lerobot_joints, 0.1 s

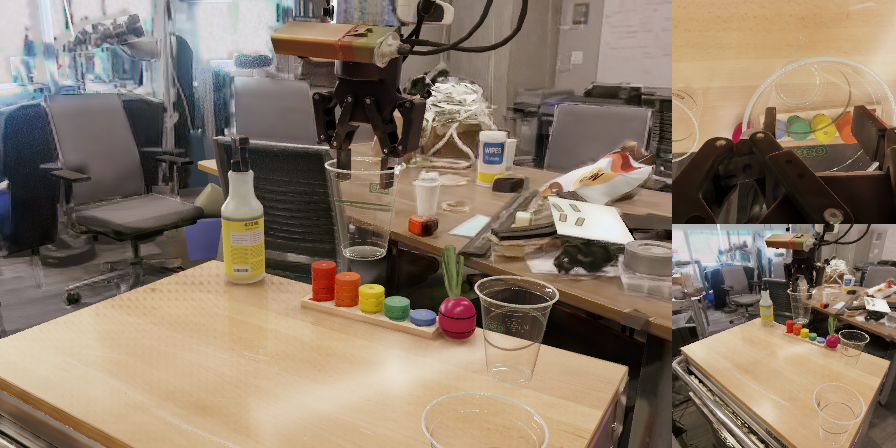R joints 1 19 -3 -96 2 115 -2, 645 -11 231, 0 1 -100, -1 100 1, 56. Camera 28 -418 384, 78 57 -27, 59 -81 0
{"j1.pos": 1.5, "j2.pos": 18.7, "j3.pos": -3.1, "j4.pos": -96.4, "j5.pos": 2.4, "j6.pos": 114.7, "j7.pos": -2.0, "grip.pos": 65}

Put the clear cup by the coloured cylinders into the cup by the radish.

{"j1.pos": 0.2, "j2.pos": 20.7, "j3.pos": -3.9, "j4.pos": -93.2, "j5.pos": 2.5, "j6.pos": 113.4, "j7.pos": -4.1, "grip.pos": 65}
